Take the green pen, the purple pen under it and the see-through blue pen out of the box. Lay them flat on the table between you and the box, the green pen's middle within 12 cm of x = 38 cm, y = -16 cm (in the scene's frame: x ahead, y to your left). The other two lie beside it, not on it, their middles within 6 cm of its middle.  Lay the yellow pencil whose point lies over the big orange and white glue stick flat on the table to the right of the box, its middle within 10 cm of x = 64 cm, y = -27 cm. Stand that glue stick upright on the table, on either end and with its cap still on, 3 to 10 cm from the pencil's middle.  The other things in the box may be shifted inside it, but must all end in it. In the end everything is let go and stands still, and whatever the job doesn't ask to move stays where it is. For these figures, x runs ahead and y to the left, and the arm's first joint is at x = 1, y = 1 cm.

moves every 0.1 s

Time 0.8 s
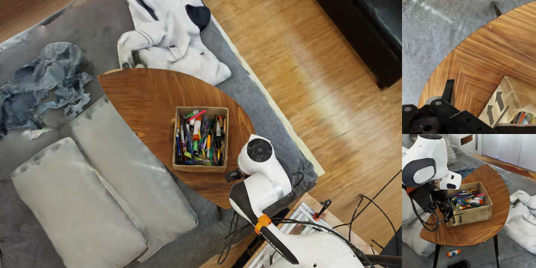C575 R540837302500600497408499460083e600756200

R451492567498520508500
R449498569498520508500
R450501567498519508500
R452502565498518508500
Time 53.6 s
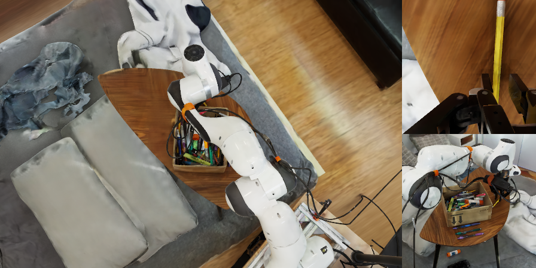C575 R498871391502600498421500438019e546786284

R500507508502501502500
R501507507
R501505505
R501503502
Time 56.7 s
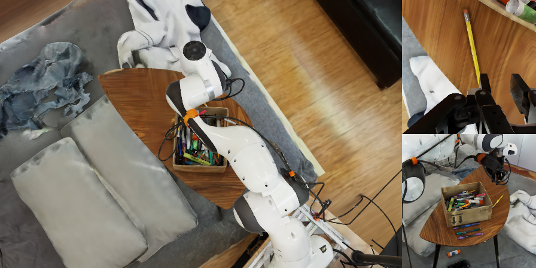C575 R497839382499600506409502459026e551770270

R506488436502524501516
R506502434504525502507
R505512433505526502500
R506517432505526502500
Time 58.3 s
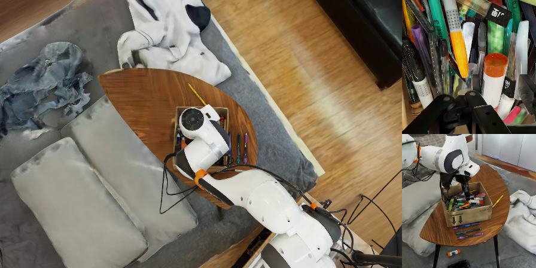C575 R498855344502599514401501511037e565753243

R499501498
hold
hold
hold
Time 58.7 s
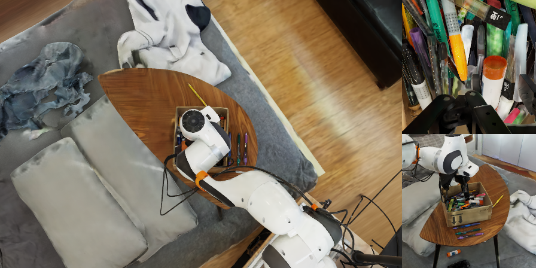C575 R498855343501599514401500511037e565752243

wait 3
R500506502
R500512503
R500512503
R501516504
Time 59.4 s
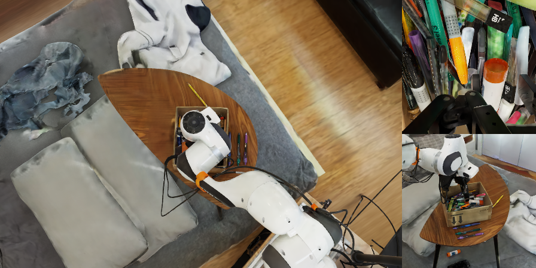C575 R498857343501599514401499511037e565753243

R500516505
R500516506
R500515506
R500515507
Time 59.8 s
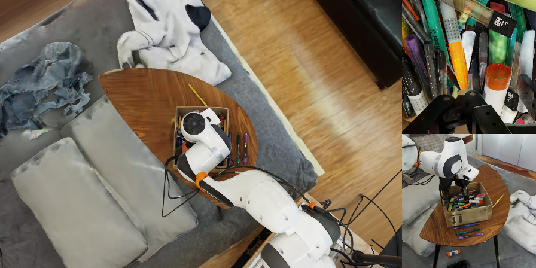C575 R498860343501599514401499511037e565753244

R500514507
R500513506
R500512506
R501511505
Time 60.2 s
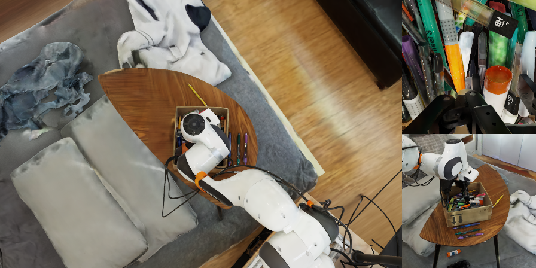C575 R498862343501599515401499510037e564753244

R501509505
R501507505
R501507504
R501506504499501499464
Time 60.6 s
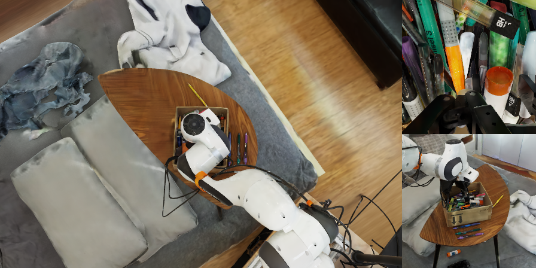C575 R498863343501599515401499511035e564753245

R501506504499501499464
R500505504499501499467
R500506504499501499470
R502508502499500499474
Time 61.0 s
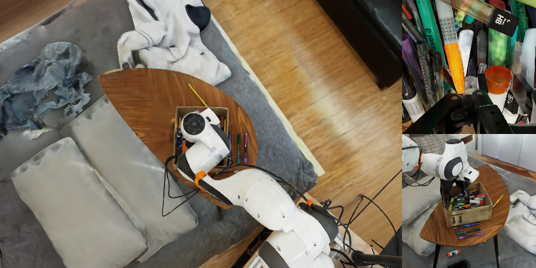C575 R498862344501599515401499511026e564753245

R501507502499500499474
R501507502499500499474
R501507502
R501507502
R501507502
R501507502
R501507502
R501507502
R501506502
R501506502
R502503496
R502499490
R503494483
R504489475
R505480469
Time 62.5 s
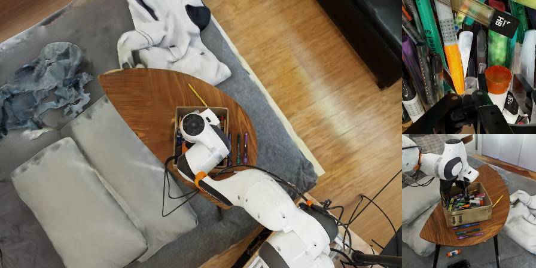C575 R498862344501599515401499511026e564753245

R506472465
R508457467498501500490
R510445471
R510432479496503503490
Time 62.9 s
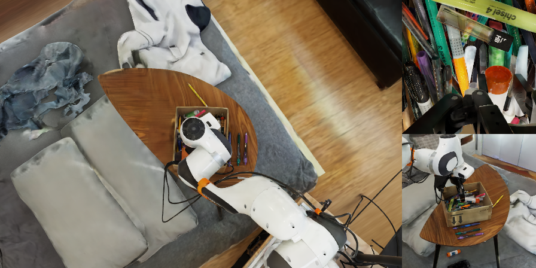C575 R498856337501599514401500512026e568751240

R509424485494505505490
R505427490493506506490
R503433494493506507490
R500450496494504506490
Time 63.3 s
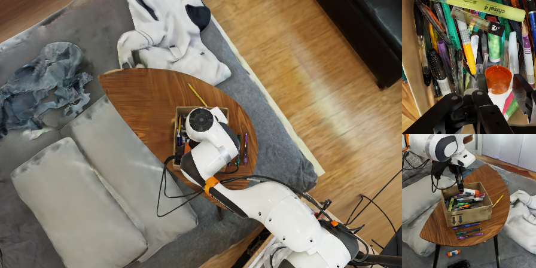C575 R501838335498599511402496518026e574750234

R499464495495502504490
R498477494496500503490
R497484493496499502490
R497487493496499502490
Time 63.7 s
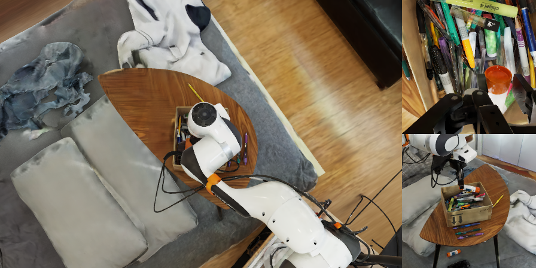C575 R501832336496600509402495521026e575750234

R497488493497499502490
R497488494497499502490
R497488494497499502490
R498489495498499502490
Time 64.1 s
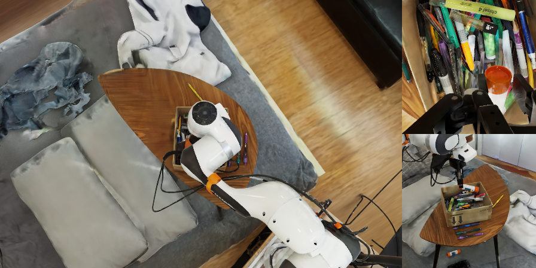C575 R501831335496600507403494522026e575750234

R499492497
R500496498
R501499498
R501500498
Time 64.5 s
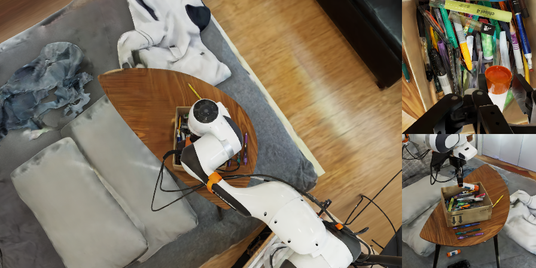C575 R501828335494600506402493521026e575750233

R500501498
R500501498
R500501498
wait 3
R501502499
hold
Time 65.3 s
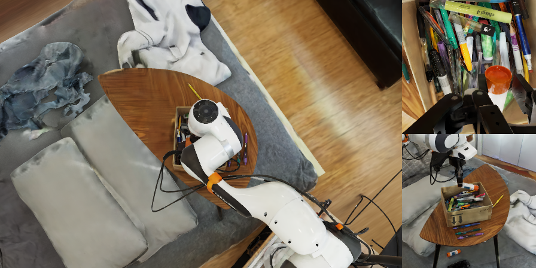C575 R501828334494600506402493520026e575750233

hold
hold
hold
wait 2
R501497507497503503490
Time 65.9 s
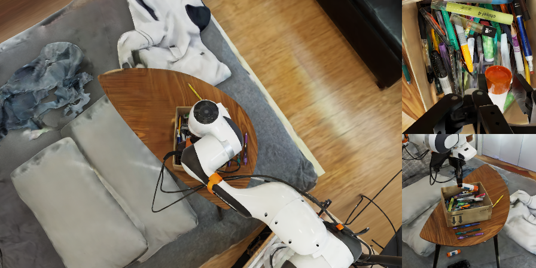C575 R501829334494600506402493521026e576750233

R502495512494506506490
R504491520490511509490
R506487527488513511490
R506487532486514512490
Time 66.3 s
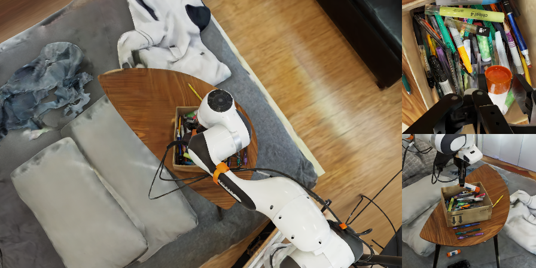C575 R503826337484599499407485532026e576750235

R505488535485515513490
R503491537484515513490
R503493539484515512490
R503495542484514512490
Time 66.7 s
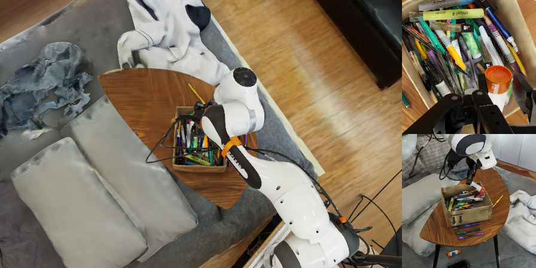C575 R506823345468594488417478551026e573751242

R504497544484514512490
R505500546484514512490
R506502547484514512490
R506503548484514513490
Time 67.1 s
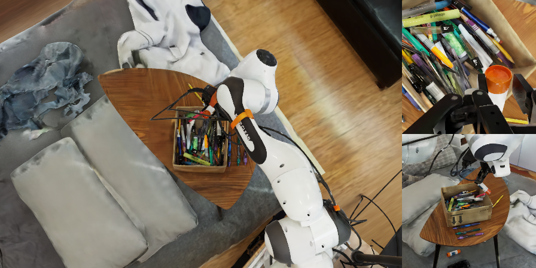C575 R508822354454587482428475565026e569754250

R506504548484514513490
R507504548484515512490
R507505548483515512490
R507505547483515512490
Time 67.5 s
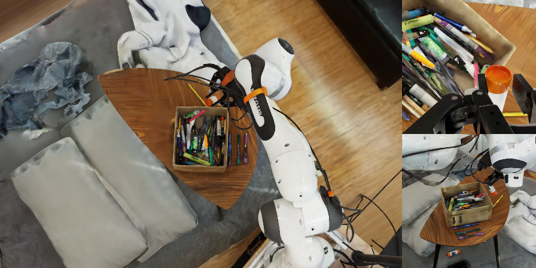C575 R511822366436574478445476580026e567760263

R507505546482516512490
R508508544482516512490
R507510541482516512490
R507517539482515513490
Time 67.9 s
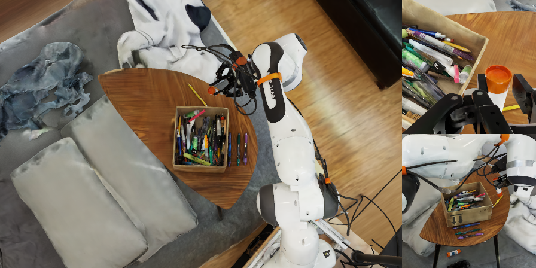C575 R513824377423560480463482591026e568766272

R507524538482515513490
R506535532483513512490
R504542526485512511490
R502544520486510509490
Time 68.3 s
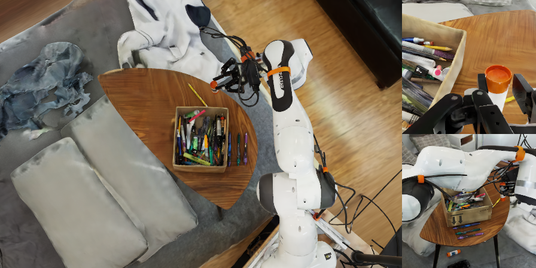C575 R516833385414548484477491597026e569771280

R500533514489507507490
R500528511491506506490
R500523509492506505490
R500521508493506505490
